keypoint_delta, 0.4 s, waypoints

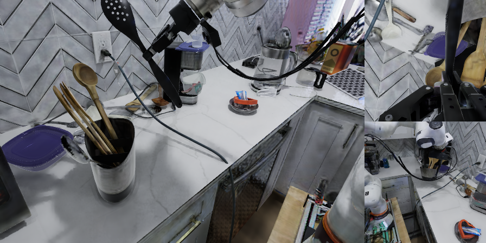R -84 172 617, -70 72 -5, 5 -2 -100, 9. Camera 483, 3 53 85, 100 -6 0

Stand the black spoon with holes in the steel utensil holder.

R525494472496495480498497498
